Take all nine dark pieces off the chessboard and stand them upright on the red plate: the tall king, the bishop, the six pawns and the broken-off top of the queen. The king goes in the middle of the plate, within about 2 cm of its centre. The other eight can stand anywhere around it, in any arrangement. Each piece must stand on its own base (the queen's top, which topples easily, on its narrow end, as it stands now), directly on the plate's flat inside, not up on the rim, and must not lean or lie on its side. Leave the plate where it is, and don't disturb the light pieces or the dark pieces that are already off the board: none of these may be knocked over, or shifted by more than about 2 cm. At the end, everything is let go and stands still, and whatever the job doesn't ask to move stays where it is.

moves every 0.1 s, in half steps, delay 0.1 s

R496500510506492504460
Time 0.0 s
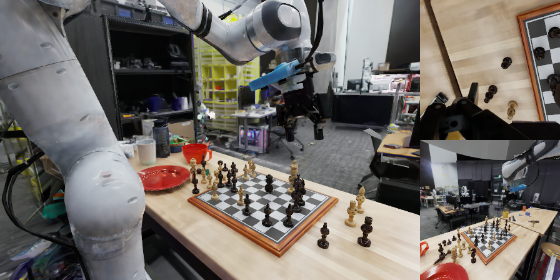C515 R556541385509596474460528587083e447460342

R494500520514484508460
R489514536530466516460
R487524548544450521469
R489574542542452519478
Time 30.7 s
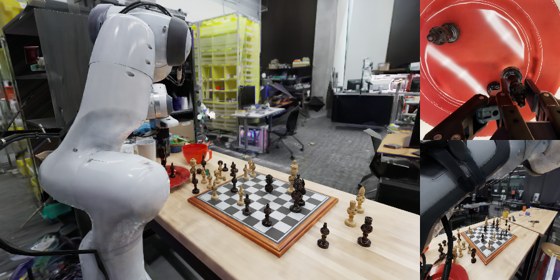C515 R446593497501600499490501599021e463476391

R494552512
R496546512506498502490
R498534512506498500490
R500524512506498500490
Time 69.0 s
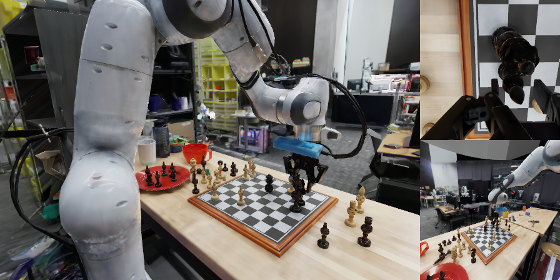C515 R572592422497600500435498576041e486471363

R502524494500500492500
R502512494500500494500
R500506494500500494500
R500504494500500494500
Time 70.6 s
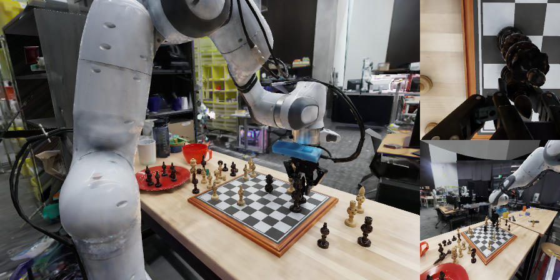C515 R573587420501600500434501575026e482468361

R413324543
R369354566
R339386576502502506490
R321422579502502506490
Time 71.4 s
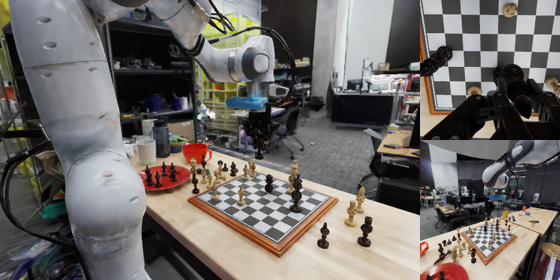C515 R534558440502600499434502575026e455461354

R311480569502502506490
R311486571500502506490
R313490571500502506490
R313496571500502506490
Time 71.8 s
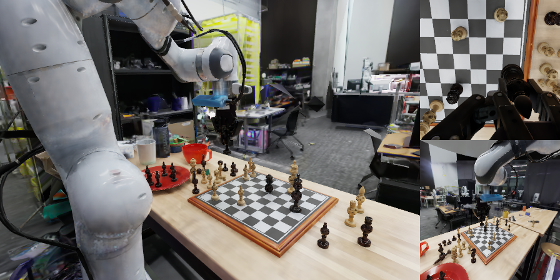C515 R507558451503600500434502575026e447461351

R315502573500502508490
R317514573500502508490
R321524575502502508490
R329548579502502508490
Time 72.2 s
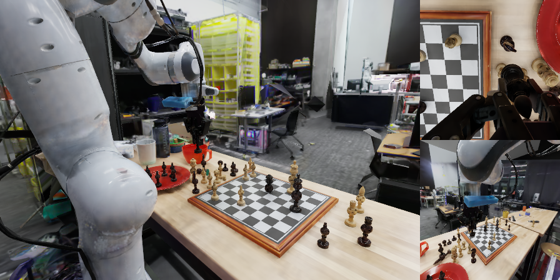C515 R481560460504600499434503575026e444461352

R333568583502502510490
R357600574500502510490
R383622566500500508490
R423628551500500508490
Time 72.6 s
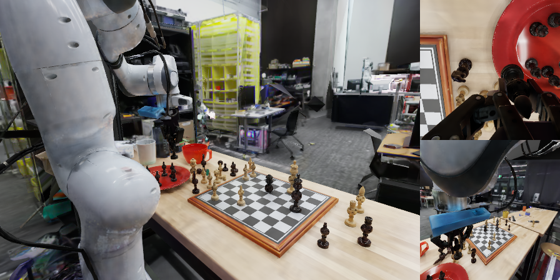C515 R459572469504600500434502575026e447462358

R451624539498500510490
R472592528498502510490
R484564524498502508490
R488530524500502506490
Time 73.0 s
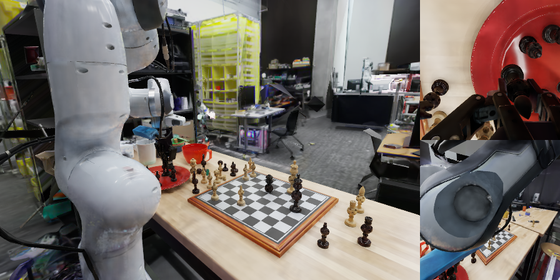C515 R454588471502600499434502575026e454464367

R490508522
R492494520
R492490520
R492488518
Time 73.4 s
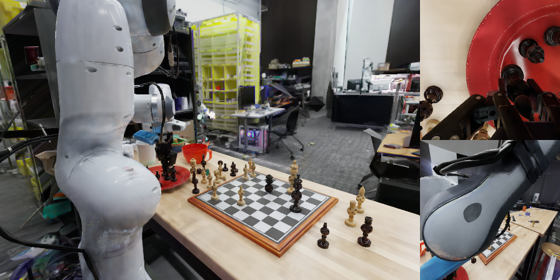C515 R454592471501600499434501575026e457465370

R492490516
R492494512
R494498506
R496502502
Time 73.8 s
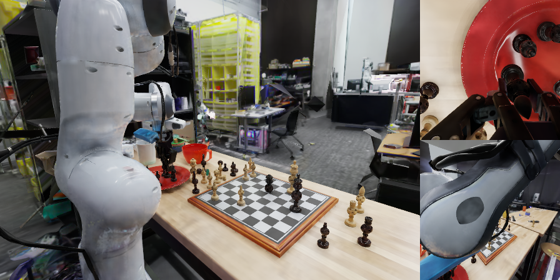C515 R453590474501600501434500576026e457465370

hold
R498500496
R500498496
R500498496
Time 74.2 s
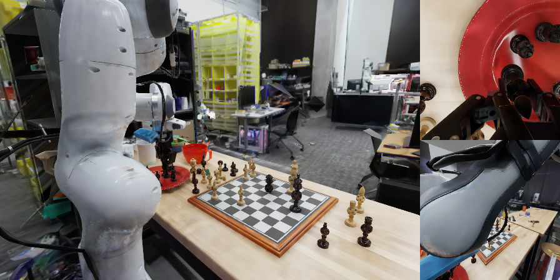C515 R453591474500600500435500576026e458465371

hold
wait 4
R502512502502500500490
R504528506504500500490
R504542506
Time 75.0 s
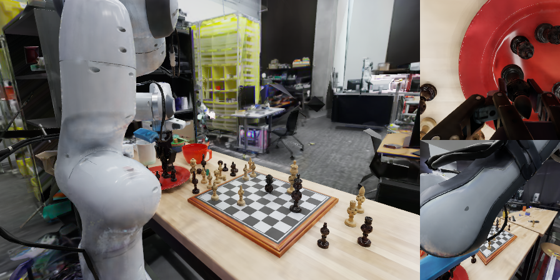C515 R453591474500600499435500576026e459466372

R504552506
R502550506
R502542506
R500528508
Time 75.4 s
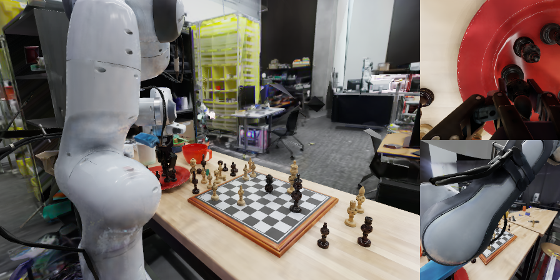C515 R453597474500600499435501576026e461467374

R500518508
R500512508506500500519
R502510508506500498519
R502510506506498498519
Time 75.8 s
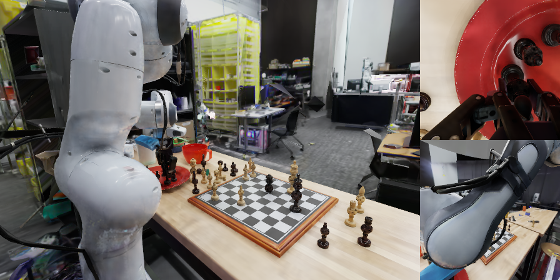C515 R453598474500600500435500576032e462467376

R502510502504498500513
R502484492500500500500
R502458486496500500500
R514400484
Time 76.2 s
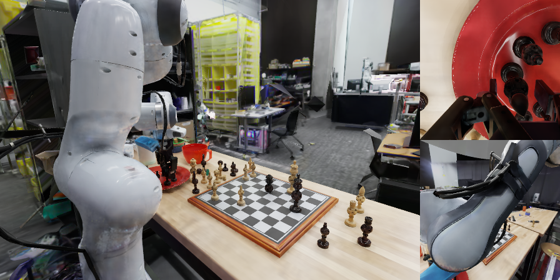C515 R453598475500600501435499576045e461467374

R526350480
R562324471498498500514
R591322459498496498514
R627360442498496500512
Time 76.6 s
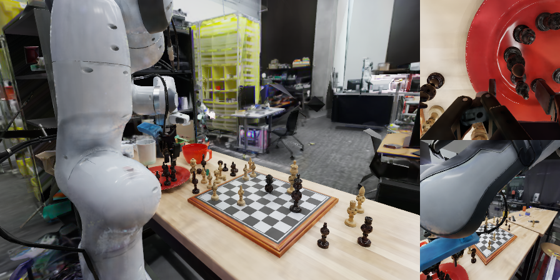C515 R459582474500600501436499577051e455464367

R651402432
R665446427496496504500
R669476425496494506500
R665494425496494508500
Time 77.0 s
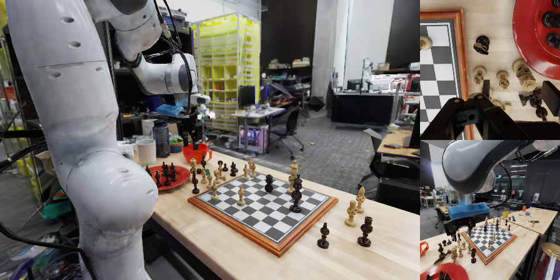C515 R487566466503600501436501577059e450461357

R661502428496494508500
R659504432498494506500
R659506438498494506500
R665508443498494506500
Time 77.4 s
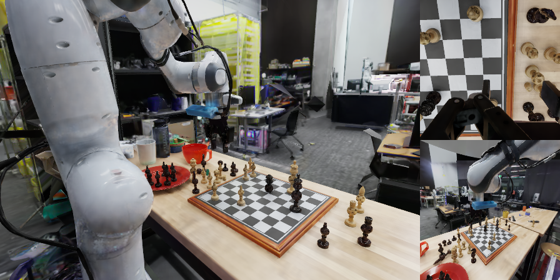C515 R510567455502600501437501577059e454461357

R671512451498494504500
R671522455498492504500
R669530461500492504500
R634550474500492504500
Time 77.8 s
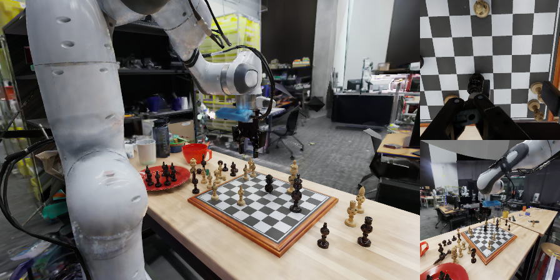C515 R539570444502600500437501577059e464463359

R602566486500492504500
R556562501500492504500
R526552512500492504500
R510526514502494502500
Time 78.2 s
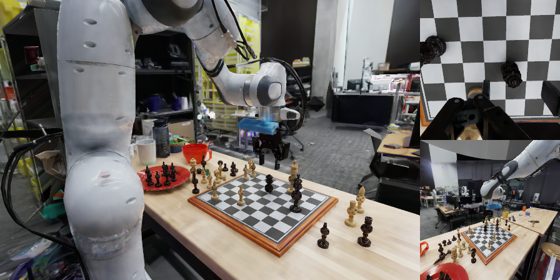C515 R551580441500600499436501577059e473466363

R506506512502494500500
R504492510
R504488508
R502490508
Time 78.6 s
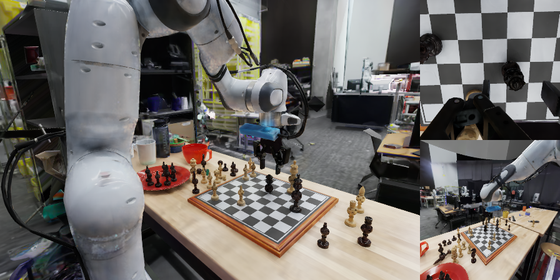C515 R551582441500600500436500577059e476467364

R502490506
R502492504
R500494502
hold
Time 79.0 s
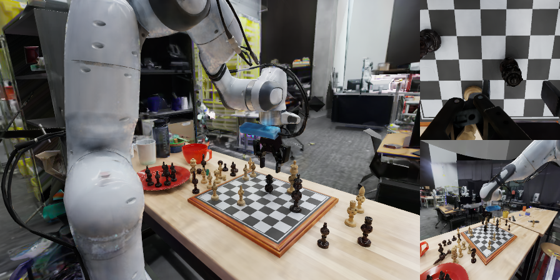C515 R552581443501600500435500576059e476467364

R500500496
R500500494
R498500496
R498500496
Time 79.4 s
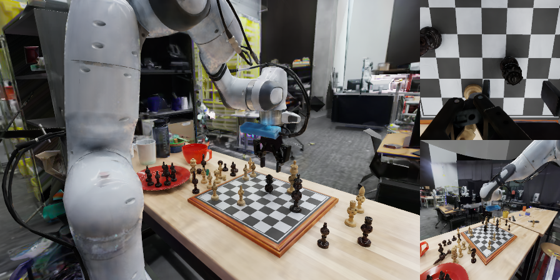C515 R552581443501600500434500575059e476467364

R496500498
hold
hold
hold
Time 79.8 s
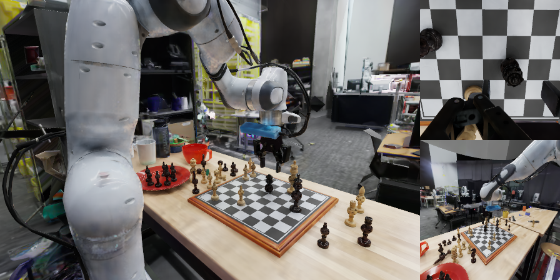C515 R552581442500600500434500575059e476467364

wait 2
R500516504
R502534506
R502554506
R502572506
R506572508
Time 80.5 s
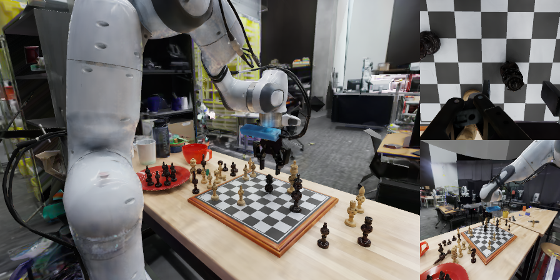C515 R551585442498600499434500575059e478468365

R506568506
R506552504502502494500
R506536504502502494500
R504522502502504494500
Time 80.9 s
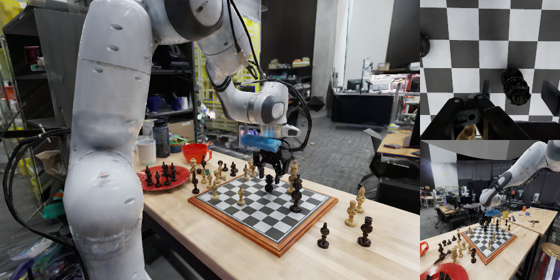C515 R551593443498600499433499574059e482470367

R502514500502504494500
R502510500502504494500
R502510500502504494500
R502510500502504494500
R502508500502504494500
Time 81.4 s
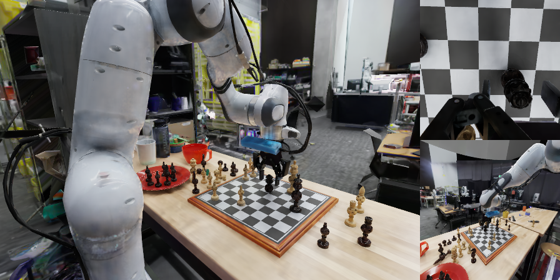C515 R552594443498600500433499575059e482470367

R500508498
R500504498
R500502498500500498460
R500500498500500500460
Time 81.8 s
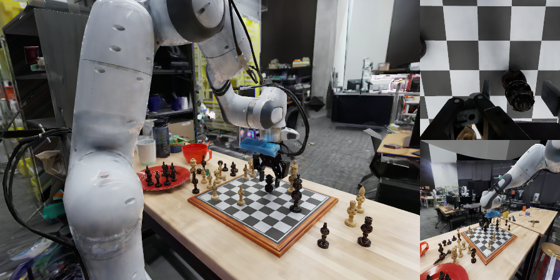C515 R552595443500600500434500575058e482470367

R500498500500500500460
R500498500500500500460
R500498500500500500461
R500498500500500500470
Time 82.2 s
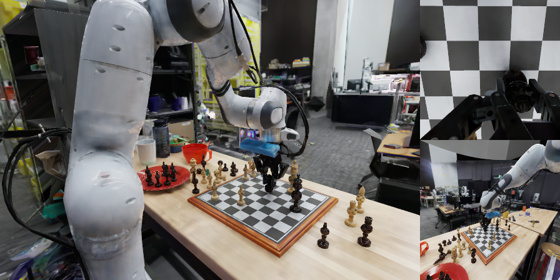C515 R552595443500600500434500575029e482470367

R500498500500500500472
R500498500500500500473
R496474498498500500473
R494450496
R472404506
R448368515
